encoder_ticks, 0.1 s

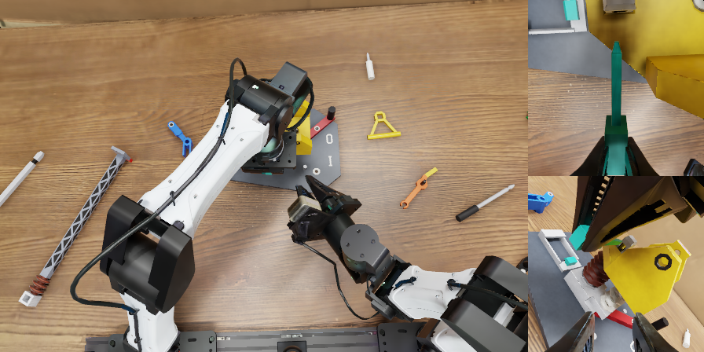R joints 47 87 10 63 18 -37, 281 -31 123, 86 46 -20, 47 -60 65, 26. L joints -33 113 99 -75 0 -31, 317 37 133, 1 -1 -100, -8 -100 1, 11. Camera 34 27 900, 33 2 -94, -4 -100 -4
2577,3038,2160,2769,2258,1627,26,1668,3339,3172,1194,2048,1696,11

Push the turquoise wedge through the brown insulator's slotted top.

2577,3038,2160,2769,2258,1627,26,1670,3371,3204,1182,2043,1705,0
